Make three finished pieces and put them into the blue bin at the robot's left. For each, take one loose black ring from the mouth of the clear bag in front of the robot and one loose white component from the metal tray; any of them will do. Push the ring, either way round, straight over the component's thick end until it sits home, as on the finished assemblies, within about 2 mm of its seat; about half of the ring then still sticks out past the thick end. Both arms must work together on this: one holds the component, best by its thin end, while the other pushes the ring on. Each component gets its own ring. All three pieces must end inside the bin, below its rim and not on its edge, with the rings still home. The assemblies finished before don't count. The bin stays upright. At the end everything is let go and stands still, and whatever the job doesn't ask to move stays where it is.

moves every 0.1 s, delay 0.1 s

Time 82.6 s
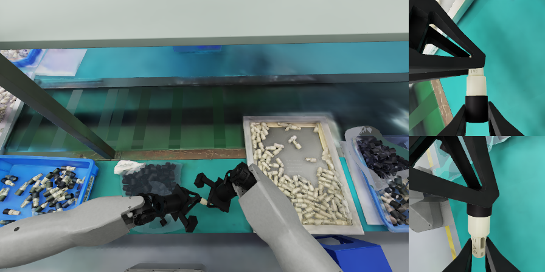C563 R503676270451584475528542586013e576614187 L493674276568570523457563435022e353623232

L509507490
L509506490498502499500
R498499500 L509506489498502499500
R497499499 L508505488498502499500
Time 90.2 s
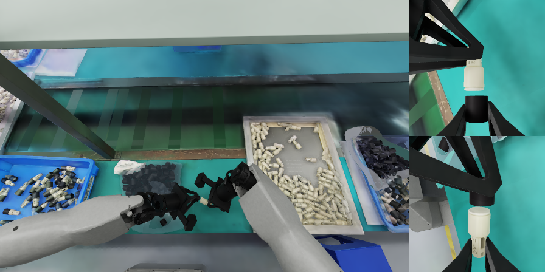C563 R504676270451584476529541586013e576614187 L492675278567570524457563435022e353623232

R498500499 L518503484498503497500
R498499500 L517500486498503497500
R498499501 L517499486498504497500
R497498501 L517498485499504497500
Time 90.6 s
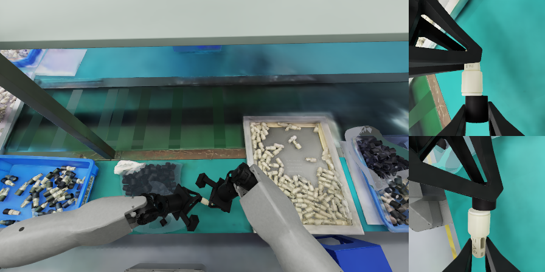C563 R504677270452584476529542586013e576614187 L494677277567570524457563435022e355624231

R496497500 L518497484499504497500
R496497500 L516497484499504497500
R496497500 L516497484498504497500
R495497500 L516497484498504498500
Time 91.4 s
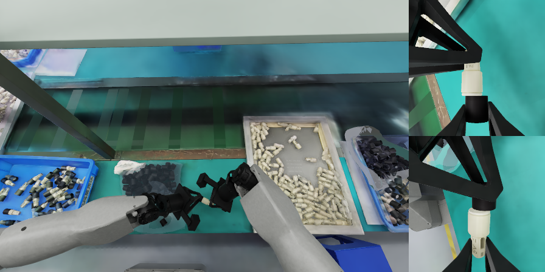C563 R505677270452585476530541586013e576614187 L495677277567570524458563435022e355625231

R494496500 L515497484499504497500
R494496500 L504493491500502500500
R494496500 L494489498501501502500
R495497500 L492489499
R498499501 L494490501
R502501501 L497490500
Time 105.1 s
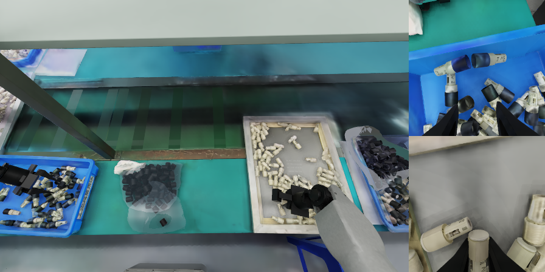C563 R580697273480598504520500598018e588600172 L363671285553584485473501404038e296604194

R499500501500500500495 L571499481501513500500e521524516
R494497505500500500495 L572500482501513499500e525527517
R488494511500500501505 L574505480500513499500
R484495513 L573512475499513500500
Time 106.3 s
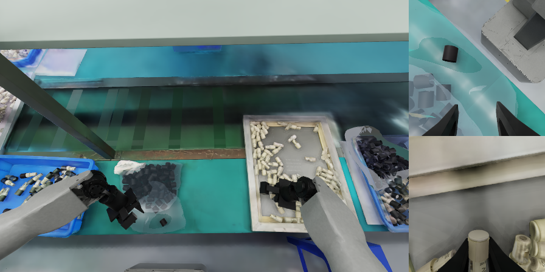C563 R570697279480598504521500598019e585604176 L441682260538585463430500429038e333627217

R499498502500500500512 L538509490500507500500
R499498501500499500508 L526512491500506500500
R499498501 L518513495500504500500
L513512497500503500500
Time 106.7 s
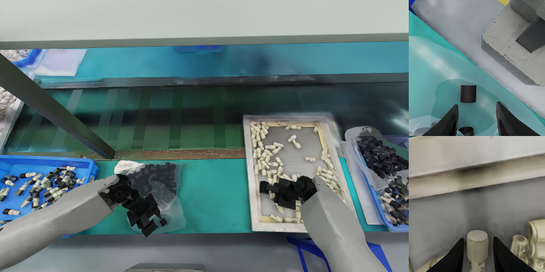C563 R570697280480598504521500598030e585605177 L455686256534585459423500436038e345632220

L510512498500503500500
L508510498e507498506
L506508498e504497506
L502502501
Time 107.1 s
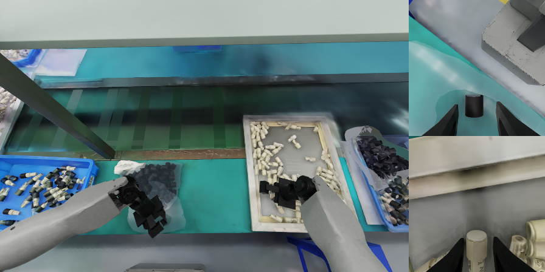C563 R570697280480598504521500598030e585604177 L458691255532585458421500438038e349633221

L501497505
L501498503
hold
hold
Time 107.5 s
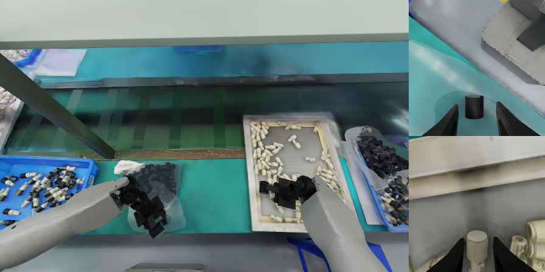C563 R570697280480598504521500598030e585604177 L458691255532585459421500438038e349632222

hold
R506500499 L500503502
R513499497500501500500 L500507503
R516499496 L499511503
R518499495 L500513501
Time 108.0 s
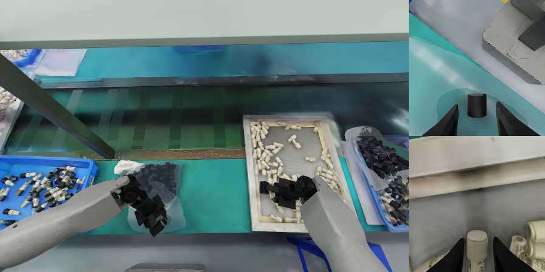C563 R570696280479598504520500598030e585604176 L458692257533585459422500438038e349632222

R514500496 L500512499
R509501496 L500511497
R505501497 L500508497
R502501498 L499506498
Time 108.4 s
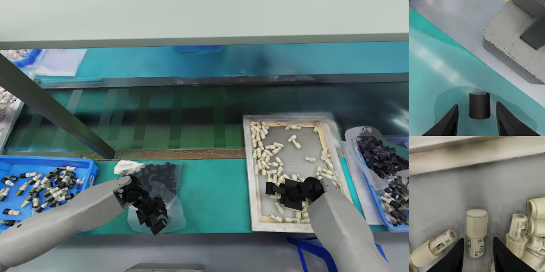C563 R575696279480598504520500598030e586603176 L458696257533585459422500438038e350633222

R502501498500501500495 L500504498500500500495
R501501498500501500495 L500503498500500500495
R502501499500501500490 L499503498500500501490
R501500500500501500490 L499502498500500501490
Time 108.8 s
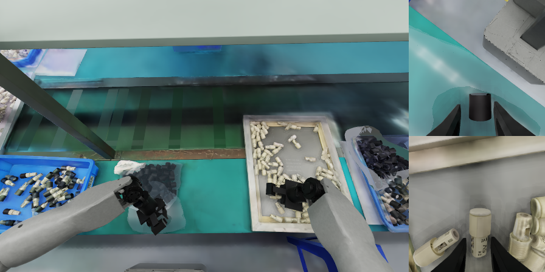C563 R575696278480598504520500598022e586603175 L459697257533585459422501438030e351633222

R500500501500501500490 L499502498500500500490
R500500501500500500492 L500501499500500500490
R500500500500500500493 L499501499499500500490
R500500500500500500495 L499501499499500500495
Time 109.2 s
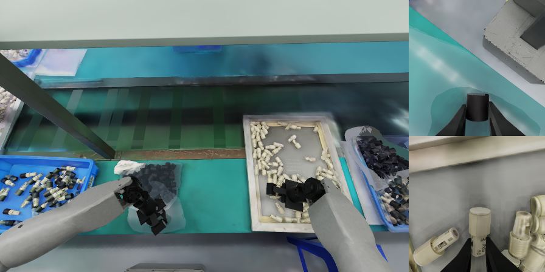C563 R576696278480598504521500598014e586603175 L458697257533585459422501438023e351633222

R500500500500500500495 L499501499500500500495
R499500500500500500505 L500501499500500500495
L500501499500500500505
hold
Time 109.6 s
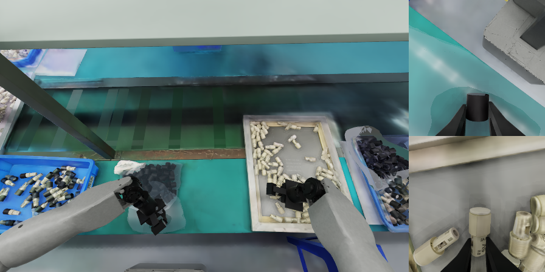C563 R576696278480598504521500598014e587602175 L458697257533585459422500438023e350633222

hold
R498486500500500501500 L500491499
R497472500499501502500 L500482500
R480460496496503507500 L506468508507498499500
R463456495493506511500 L511459518514495498500
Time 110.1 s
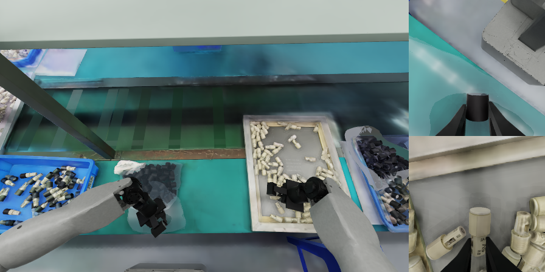C563 R573689277476597501524505597014e588600174 L460693255533586460422501437023e350632222

R443469492492506513500 L519455531520493496500
R434485490492506513500 L524459536522492496500
R428496487491505514500 L527467536521493497500
R426501484490505514500 L529471533519494497500
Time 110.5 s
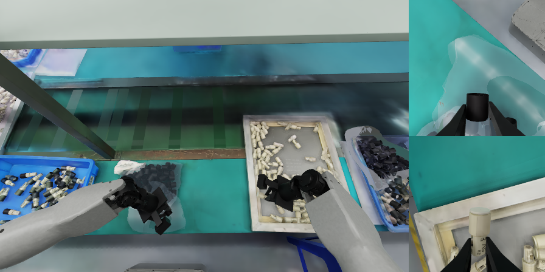C563 R553678275460592496531517593014e588599174 L466680267539591486429520433023e349629225

R427501485491505513500 L530473528517495496500
R428499486491505513500e487528500 L527475525515496497500
R436498489492505512500e486528500 L521482519512496498500
R439501487492504512500 L519485516510497498500e514502504
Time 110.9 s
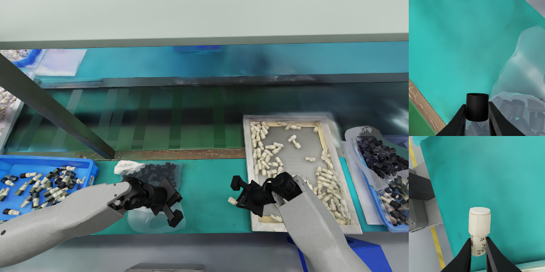C563 R526677271444582489534535587014e585606175 L476672277542590510435538434023e354628228

R451503488494503509500 L518489511507498498500e514503502
R462500494496502506500 L519491507506498498500
R471497500498501504500 L517495502504498499500
R477495505499501503500 L515498500
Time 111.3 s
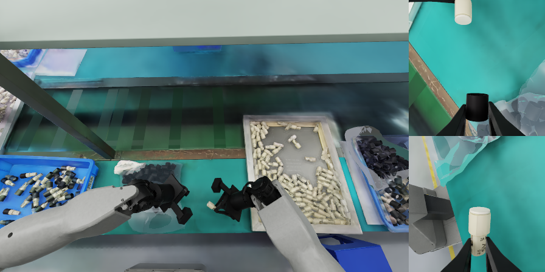C563 R507678266434574485533547582014e580614176 L483669281543588521438546437023e359628229

R482493507 L512499499
R484492508 L510499499502500499500
R488493507 L507499499
R491495507 L505500498
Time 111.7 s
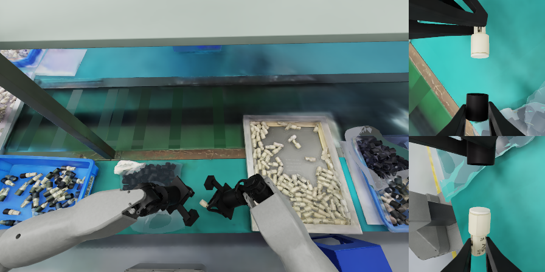C563 R502676268433573485533547582014e578617178 L487670280544587523438547437023e362629230

R495497504 L503498499
R498498503 L502497501
L501497502
L501497502
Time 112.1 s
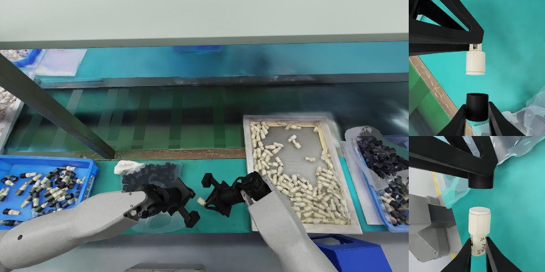C563 R500675270433572485533547582014e577617179 L487670279544587522438547437023e362629229

L501497502
L501497502
L501498501
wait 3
L503500499
L506501498
L507501497
L506502496
L504503497
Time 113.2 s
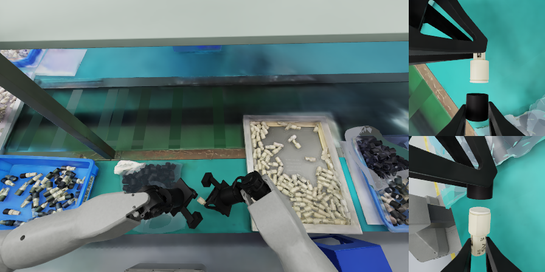C563 R500675270433573486533547582014e577617179 L490669279544587523439548437023e364630230

L502502498
L501502499
hold
hold
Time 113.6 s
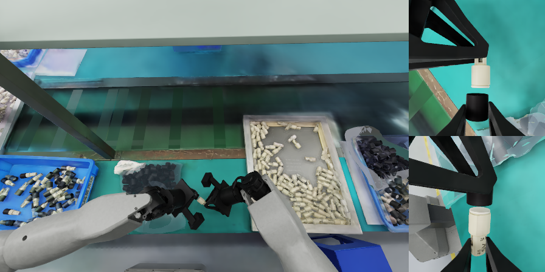C563 R500675270433573486533547582014e577617179 L490670278544587523439548437022e364630230

hold
hold
L498501500
L496501501
L497502500
L499502499
L499502499
L500502499
L500502499
L500502499
L499502499
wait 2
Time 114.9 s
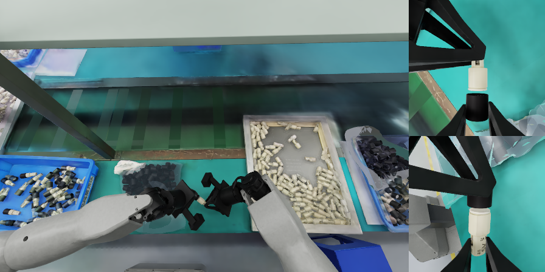C563 R500675270433573486533547582014e577617179 L490671278544587523439548437022e364630229

hold
L501501499499500500508
L502502499
L503503498
L505502497
L508503493
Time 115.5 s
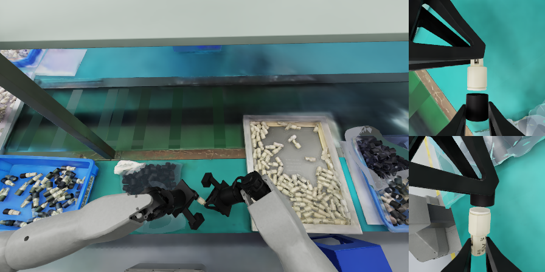C563 R501675270433573486533546582014e577617179 L491671278544587523439547437022e365631229

L511505490499501498500
L511506489498502498500
L509506490498502498500
L509504490498502499500
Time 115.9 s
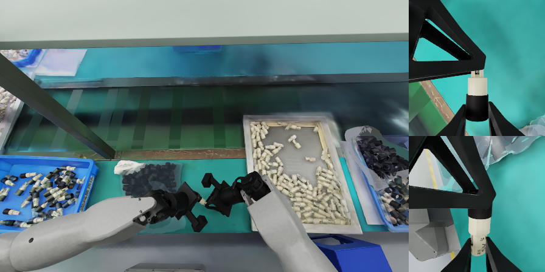C563 R501676270434574485534547582014e577617179 L493673276545586522439548437022e366632228

R499497500 L509503490498502499500
R498498500 L509502490498502499500
R498498500 L507503491498502498500
R498498500 L506502491498502499500
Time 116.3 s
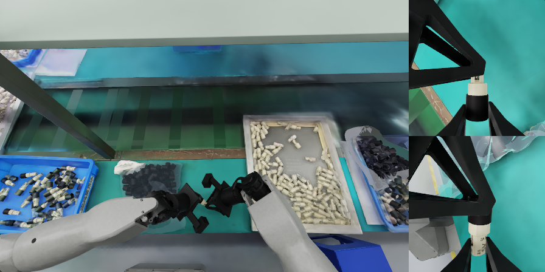C563 R501676269434574485534547582014e577617179 L494674276546586522439548437022e367632228

R498498500 L506502491
R497498500 L505502491
R498498500 L505502492
R498498500 L506502492
R498498500 L506502491
R498498500 L506501491
R498498500 L506501491
R498498500 L500497498500500501505
R498498500 L494494504502499503500
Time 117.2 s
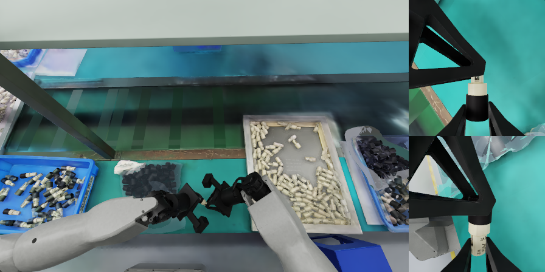C563 R501676270434574486534546582014e577617179 L494674276546586521439548437022e367633228

R498499499499500501514 L495495504502499503500
R500500499499500500514 L498498501
R503503499500500499510
R506506500
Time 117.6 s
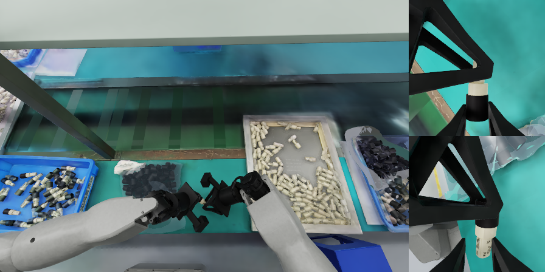C563 R499674269432571485532548582027e577618179 L493673276543587523439547437022e367631229

R505506500
R504504500
R510506496 L487495507
R517508491 L474491514499499500500
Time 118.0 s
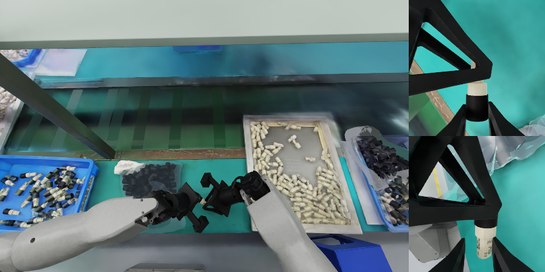C563 R499674269432572485532547582027e577617178 L493673276544587523439547437022e366631229

R528510482 L451493513497496500500
R522507486 L458495511498495500500
R527507483 L450501505497494500500
R516504490 L468504498497497499500
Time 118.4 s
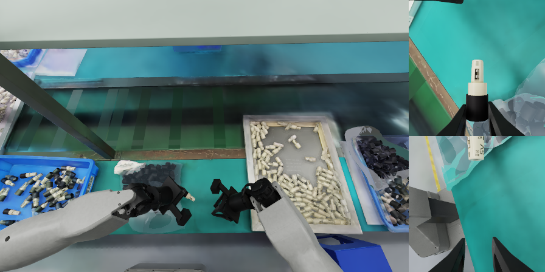C563 R508677265432572485532547582027e581614174 L479669281544587523442547433022e355629227

R520504486 L457504494496495499500
R514504490 L465503500497495499500
R520505485 L453501500496494499500
R514503491e508487493 L465503501497496500500
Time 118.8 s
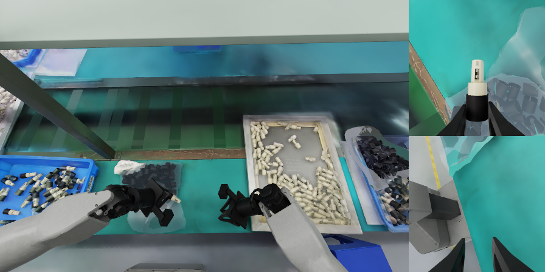C563 R514678260432572485532547582027e584609170 L464670279544587520448544427022e342629220

R516504489 L454503498496494499500e467501476
R511502495 L466502499498496499500e476502481
R513501493 L454504495496495499500
R509502495 L466506496496496500500
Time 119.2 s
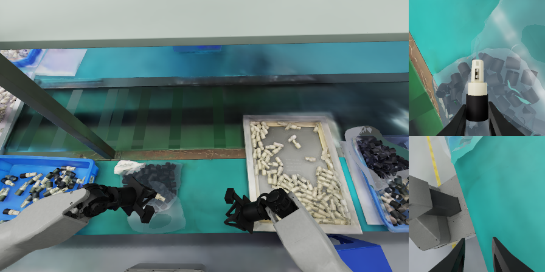C563 R518678258432572485532547582027e587606168 L450670279545587519453541422022e331629214

R510503494 L454502498496494499500
R505502497 L466501500498496500500
R505502496 L451501498496494499500
R504502496 L438503497495492499500
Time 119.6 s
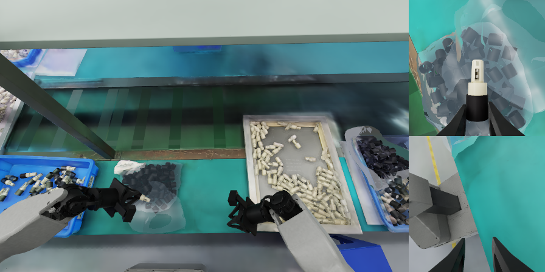C563 R521679256432572485532547582027e588604166 L436670278545587518459539417022e321626206

R504501498 L451504497496494499500
R502500500 L443507498496493501500
L440503497494492498500
L427502496493491498500e462479460
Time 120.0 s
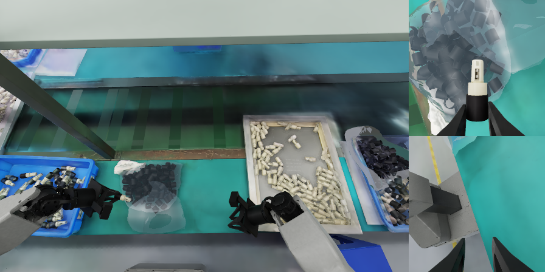C563 R521679255432572485532547582027e588604166 L416669277548586516468534412022e308620196

L416505498494490500500e462475459
L419508496493490499500
L422509493492491499500
L421507497493491499500
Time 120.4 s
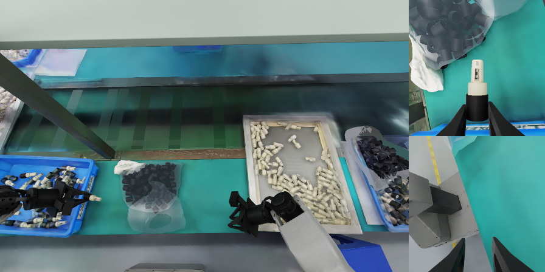C563 R521679255432572485532547582027e588603166 L390670276548586515479528406022e297612184

L420504500494490499500
L421504500494490500500
L421504499493490500500
L423504499493490499500
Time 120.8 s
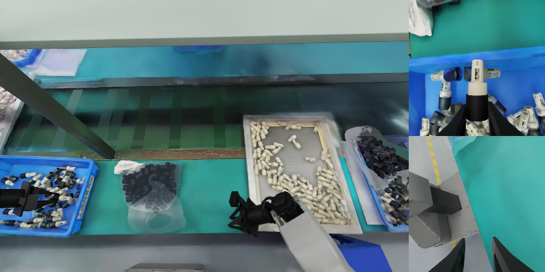C563 R522679255432572485532547582027e588603166 L358671276549586513494519402022e287599174

L422503499493490499500e490481483
L421503500494490499500e492485486
L423506498493490498500
L423509494492491499500
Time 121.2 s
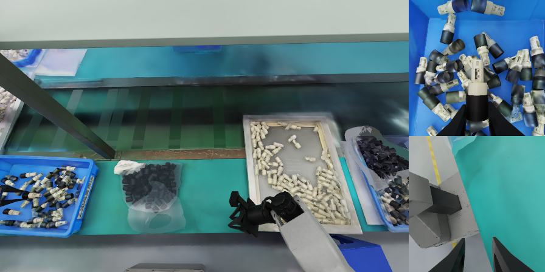C563 R522679255432572485532547582027e588603166 L329671277551585513507510401022e284592169

L427512497493491499500
L430516500494491498500
L448528502496493499500
L469538503498495499500
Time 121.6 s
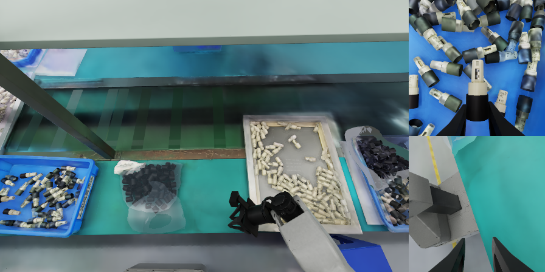C563 R522679255432572485532547582027e588603166 L304676276550586511518502402022e284592168

L492536502
L501532500
L502521501
L501515503
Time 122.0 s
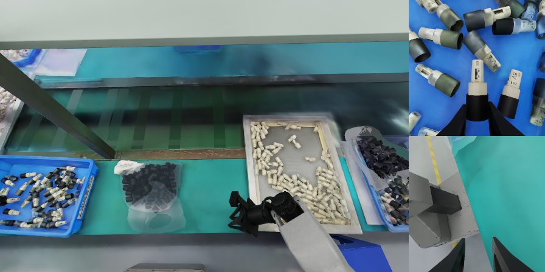C563 R522679255432572485532547582027e588603166 L299690275552585510520500402022e287600171

L500511502
L499508502
L500505501e504508501
L501502501
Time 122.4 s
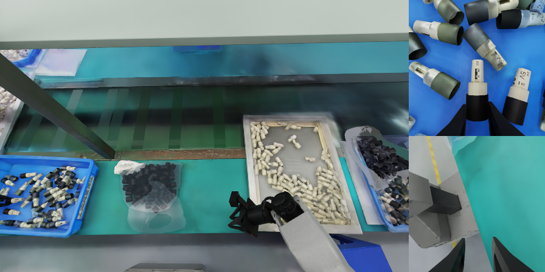C563 R522679255432572485532547582027e588603166 L299693276551585511520501402022e289603172

hold
L501503498
L500502498
hold
